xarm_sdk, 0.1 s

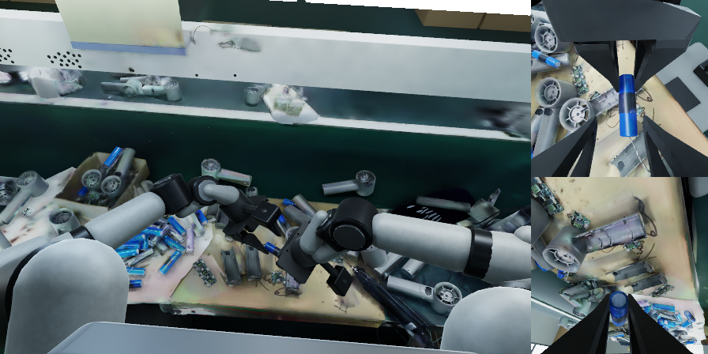R 343 -26 114, 33 30 -89, -86 49 -16, 17. L 374 14 125, -24 -66 -71, -85 50 -18, 45. Camera -24 10 758, 68 3 -73, 8 -100 3
right.set_servo_cartesian([343.4, -26.1, 113.9, -170.0, 24.7, -115.3])
right.set_gripper_position(160)
left.set_servo_cartesian([373.6, 14.0, 124.8, -165.7, -42.6, -130.3])
left.set_gripper_position(426)

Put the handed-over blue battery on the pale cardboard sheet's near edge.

right.set_servo_cartesian([346.1, -26.5, 115.5, -169.8, 24.4, -115.0])
right.set_gripper_position(0)
left.set_servo_cartesian([373.4, 11.2, 121.5, -165.8, -43.2, -129.5])
left.set_gripper_position(438)
